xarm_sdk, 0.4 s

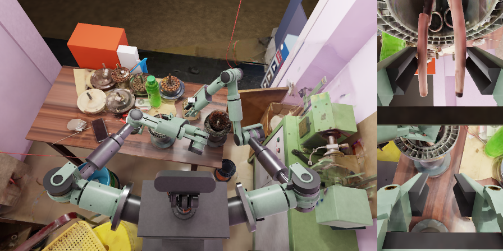R 496 -6 257, -3 50 -86, 100 7 1, 30. L 456 145 214, 49 68 -55, -80 60 4, 54. Camera -153 3 1345, 46 -1 -89, 1 -100 2
right.set_servo_cartesian([495.8, -6.2, 257.1, 179.4, -30.3, 94.6])
right.set_gripper_position(341)
left.set_servo_cartesian([456.5, 145.3, 213.9, 176.3, 56.4, -130.1])
left.set_gripper_position(606)

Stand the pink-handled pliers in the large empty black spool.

right.set_servo_cartesian([495.7, -6.2, 257.0, 179.4, -30.3, 94.5])
right.set_gripper_position(348)
left.set_servo_cartesian([453.5, 140.0, 191.2, 177.0, 56.8, -129.4])
left.set_gripper_position(146)
